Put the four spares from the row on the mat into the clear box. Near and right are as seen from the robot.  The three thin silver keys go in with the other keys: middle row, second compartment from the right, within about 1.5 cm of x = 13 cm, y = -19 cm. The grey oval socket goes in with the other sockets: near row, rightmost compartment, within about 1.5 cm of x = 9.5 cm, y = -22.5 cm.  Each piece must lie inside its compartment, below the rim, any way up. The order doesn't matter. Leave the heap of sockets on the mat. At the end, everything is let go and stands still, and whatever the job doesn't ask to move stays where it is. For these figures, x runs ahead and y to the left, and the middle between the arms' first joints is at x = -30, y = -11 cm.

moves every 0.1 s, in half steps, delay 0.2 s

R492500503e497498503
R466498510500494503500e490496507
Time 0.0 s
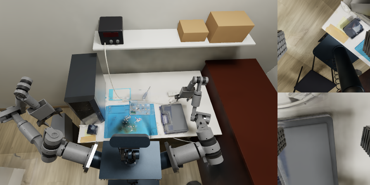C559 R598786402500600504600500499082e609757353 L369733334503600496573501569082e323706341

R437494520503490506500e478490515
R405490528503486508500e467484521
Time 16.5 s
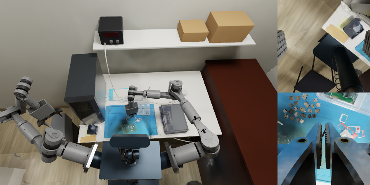C559 R492799372499600499596501529003e567706375 L369733334503600496573501569082e323706341

R620500618501544499500e598468521
R554498551500520500500e543486507
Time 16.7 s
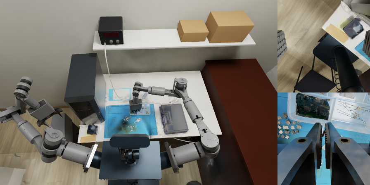C559 R506800388500600500600500509003e576703378 L369733334503600496573501569082e323706341

R509498508
hold
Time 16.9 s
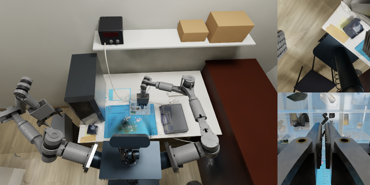C559 R514800394500600500600500500003e582701379 L369733334503600496573501569082e323706341

hold
hold
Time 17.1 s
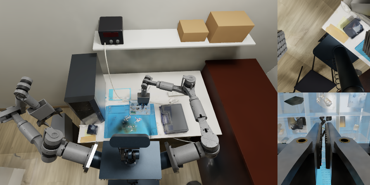C559 R514799394500600500600500500003e583701379 L369733334503600496573501569082e323706341

R500518500e499512499
R501552501e496536496
R501558499e494540495
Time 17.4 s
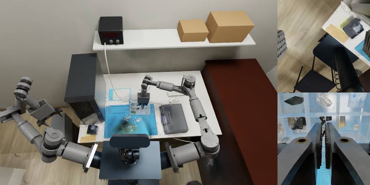C559 R513801394499600500600501500003e583703379 L369733334503600496573501569082e323706341

R500530494e496520496
R500506497
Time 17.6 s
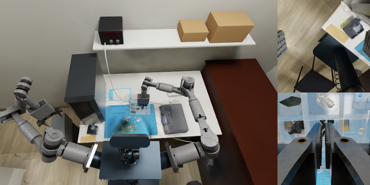C559 R514808394500600500600500499003e582706379 L369733334503600496573501569082e323706341

hold
hold
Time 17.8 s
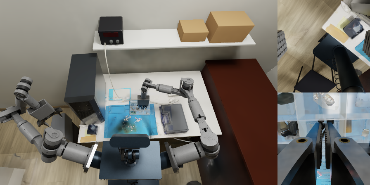C559 R514809394500600500600500499003e582707378 L369733334503600496573501569082e323706341

hold
R500500500500500500514
R500500500500500500512
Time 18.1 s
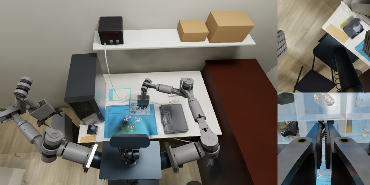C559 R514808394500600500600500499003e582707378 L369733334503600496573501569082e323706341

R500496500500500500509
R500492500
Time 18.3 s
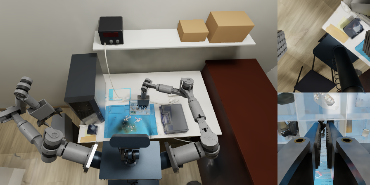C559 R514808394500600500600500499013e582707378 L369733334503600496573501569082e323706341

R500470500
R500448500
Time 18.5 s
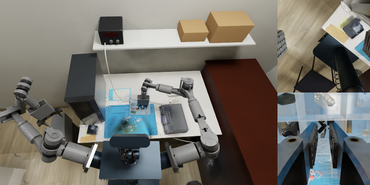C559 R513808394500600500600500500014e582706378 L369733334503600496573501569082e323706341

R479442475503516500500
R460442449501532499500
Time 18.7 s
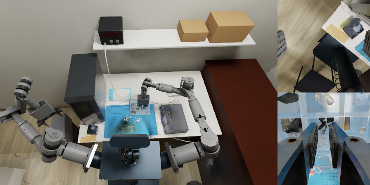C559 R513802394500600500600500500014e582703379 L369733334503600496573501569082e323706341

R451440438500520500500
R450440439501510501500
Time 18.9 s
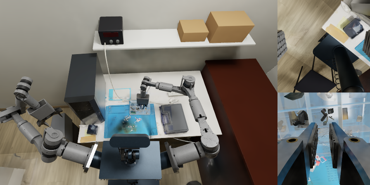C559 R510796388500600500599500486014e580700379 L369733334503600496573501569082e323706341

R471468467
R493492493
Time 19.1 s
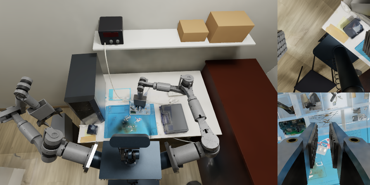C559 R504790381500600500598500482014e576697379 L369733334503600496573501569082e323706341

hold
hold
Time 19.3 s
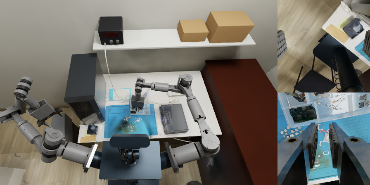C559 R503788380499600501598501482014e575696378 L369733334503600496573501569082e323706341

hold
R482532481e480526495
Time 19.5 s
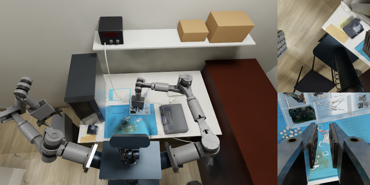C559 R503788380499600501598501482014e574697378 L369733334503600496573501569082e323706341

R443598430e436578475
R414636381e405612455
R429606389e421592456
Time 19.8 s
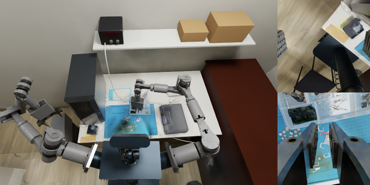C559 R498798375500600502598501481014e569704376 L369733334503600496573501569082e323706341

R468542443e465538478
R494508486
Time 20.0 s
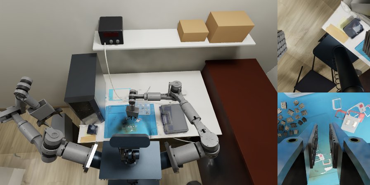C559 R489810362500600501598500482014e562712372 L369733334503600496573501569082e323706341

hold
hold
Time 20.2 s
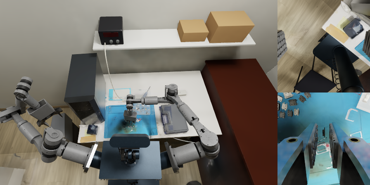C559 R488811360500600500598500482014e559715371 L369733334503600496573501569082e323706341

hold
R500506500e501506499
R500518500e501516496
R500522500e501516496
